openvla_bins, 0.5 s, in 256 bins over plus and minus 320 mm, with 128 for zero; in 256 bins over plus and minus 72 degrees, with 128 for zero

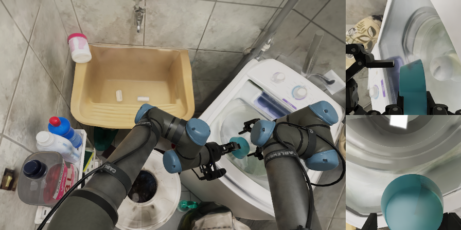R 287 119 816, -47 42 78, 27 91 -33, 88. L 249 133 818, 83 -3 56, -50 42 76, 29. Camera 1721, 15 -42 -89

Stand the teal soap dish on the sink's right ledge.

130 126 124 128 128 128 255 128 127 125 128 128 128 0
